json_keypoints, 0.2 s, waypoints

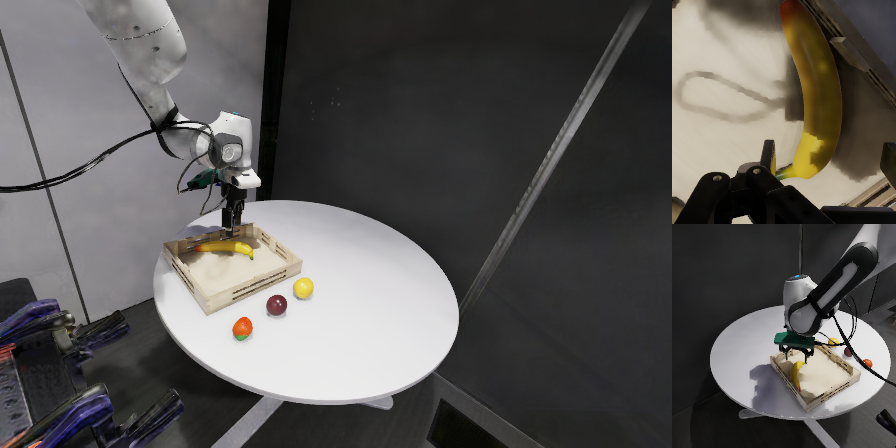R 630 209 91, 0 0 -100, 77 63 0, 78. Camera 196 -428 532, 77 47 -44, 59 -78 20
{"arm": {"points": [630.2, 209.2, 210.8, 592.3, 178.0, 90.9, 667.9, 240.0, 90.8]}}

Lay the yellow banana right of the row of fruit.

{"arm": {"points": [633.3, 211.3, 162.5, 594.7, 180.4, 42.5, 672.0, 242.0, 42.5]}}
